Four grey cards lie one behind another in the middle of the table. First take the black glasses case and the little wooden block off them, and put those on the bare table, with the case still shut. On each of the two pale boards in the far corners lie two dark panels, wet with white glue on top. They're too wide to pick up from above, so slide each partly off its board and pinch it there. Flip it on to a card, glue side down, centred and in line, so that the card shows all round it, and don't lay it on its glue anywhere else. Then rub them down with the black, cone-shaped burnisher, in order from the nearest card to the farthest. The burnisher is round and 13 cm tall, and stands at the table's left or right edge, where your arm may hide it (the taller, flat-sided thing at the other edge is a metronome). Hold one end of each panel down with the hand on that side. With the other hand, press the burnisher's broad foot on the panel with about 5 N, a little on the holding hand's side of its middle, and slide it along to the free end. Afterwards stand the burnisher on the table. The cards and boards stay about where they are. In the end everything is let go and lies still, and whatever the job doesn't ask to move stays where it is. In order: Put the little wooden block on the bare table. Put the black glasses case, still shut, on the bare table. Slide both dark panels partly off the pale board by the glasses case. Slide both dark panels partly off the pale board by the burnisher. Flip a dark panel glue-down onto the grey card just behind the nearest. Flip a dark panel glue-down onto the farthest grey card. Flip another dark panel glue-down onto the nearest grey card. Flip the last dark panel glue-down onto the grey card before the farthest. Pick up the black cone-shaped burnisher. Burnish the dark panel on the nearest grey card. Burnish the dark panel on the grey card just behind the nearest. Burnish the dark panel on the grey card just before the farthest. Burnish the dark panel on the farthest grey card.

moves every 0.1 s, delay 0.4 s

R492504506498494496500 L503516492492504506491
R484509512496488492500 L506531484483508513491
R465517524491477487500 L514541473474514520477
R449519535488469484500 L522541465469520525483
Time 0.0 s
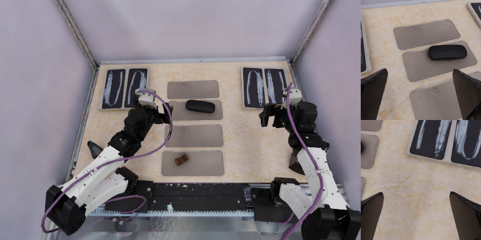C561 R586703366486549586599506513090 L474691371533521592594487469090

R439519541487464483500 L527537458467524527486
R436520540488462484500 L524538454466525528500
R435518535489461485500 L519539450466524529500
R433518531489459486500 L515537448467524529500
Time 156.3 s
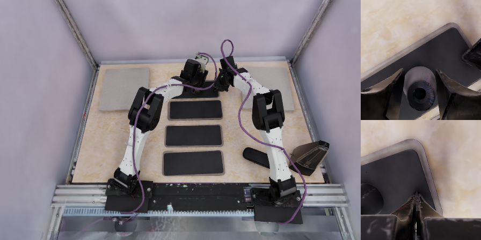C561 R537746431481584550587538469000 L518734435542558570586499449042

R524570455476500488500 L458549483487497512490
R525570455476500487500 L454549482487497512490
R525571454476500487500 L449549482486497512490
R525572453475500487500 L445548482486496513490
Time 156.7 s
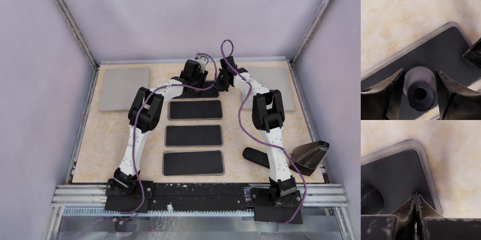C561 R537746431481584550587538469000 L518734435542557571586499449042

R526572453475500487500 L441549483485495514490
R526573452475500487500 L437549483485494515490
R526574451474500487500 L434549483485493516490
R527575450474500486500 L432549483485493516490
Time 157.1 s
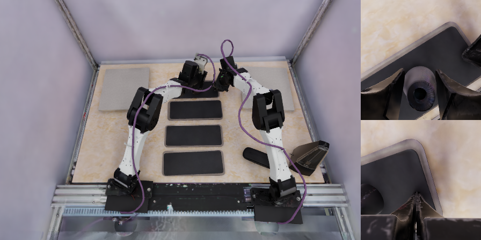C561 R537746431481584550587538469000 L517734434545555570585498448042

R527576450474500486500 L433548482485493516490
R527576449473500486500 L434548481485493516490
R528577448473500486500 L435548480484493516490
R528578448473500486500 L437548480484493515490
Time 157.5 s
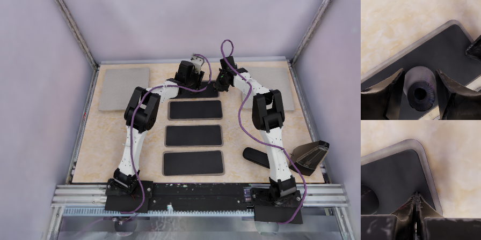C561 R537746431481584550587538469000 L513733435547554570584497446042

R529579447472500485500 L438547479484493515490
R529579446472500485500 L439547478484493515490
R529580445472500485500 L438547477484493515490
R530581445471500485500 L439547477484494514490
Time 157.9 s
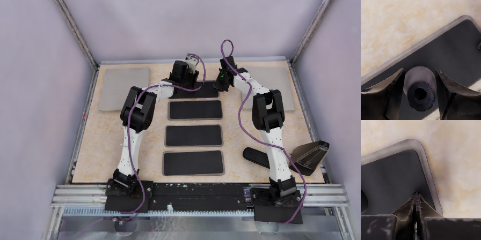C561 R537746431481584550587538469000 L507733435546554570585497447042

R530582444471500485500 L440547476484494514490
R530582443471500485500 L441546476484494514490
R531583442470500484500 L442546476484494513490
R531584442470500484500 L442546476484494513490
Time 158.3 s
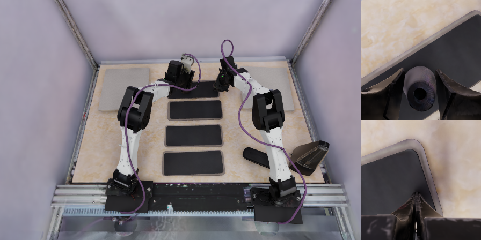C561 R537746431481584550587538469000 L501733436545554571585497447042

R532585441470500484500 L442545476484494513490
R532585440469500484500 L442545476484493513490
R532586439469500484500 L442545475484493513490
R533587439469500484500 L442544475484493512490
